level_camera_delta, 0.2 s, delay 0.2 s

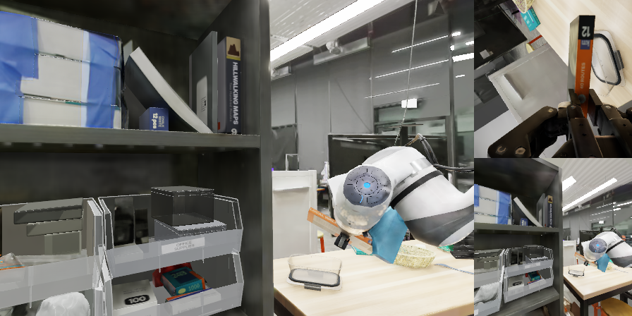R 296 181 748, 26 42 87, -54 81 -23, 15. Camera 449, 0 -2 100, 100 1 0

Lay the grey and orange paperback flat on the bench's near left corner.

R514557524498488484485
